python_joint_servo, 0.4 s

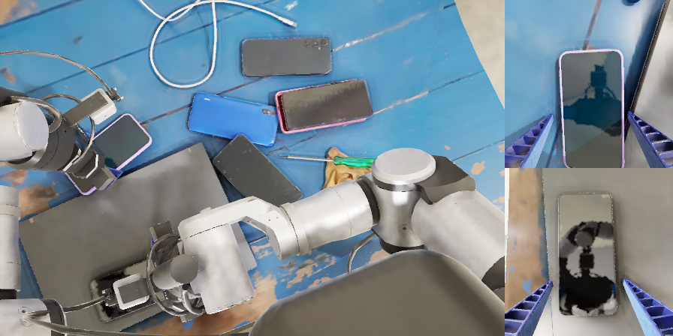R joints -50 -7 70 -96 -37 73 -90, 210 174 37, 3 46 -89, 100 -2 2, 95. L joints -53 35 -30 -53 65 78 146, 457 200 29, 1 -31 -95, -94 -33 9, 98. Camera 180 19 997, 15 -6 -99, -38 -93 0
right.servo_j([-0.871, -0.125, 1.216, -1.670, -0.644, 1.283, -1.575])
right.gripper.move(0.095)
left.servo_j([-0.918, 0.617, -0.524, -0.931, 1.136, 1.368, 2.553])
left.gripper.move(0.098)

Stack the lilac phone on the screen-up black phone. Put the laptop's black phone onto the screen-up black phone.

right.servo_j([-0.912, -0.129, 1.261, -1.645, -0.667, 1.237, -1.538])
right.gripper.move(0.052)
left.servo_j([-0.933, 0.618, -0.563, -0.906, 1.171, 1.350, 2.557])
left.gripper.move(0.056)
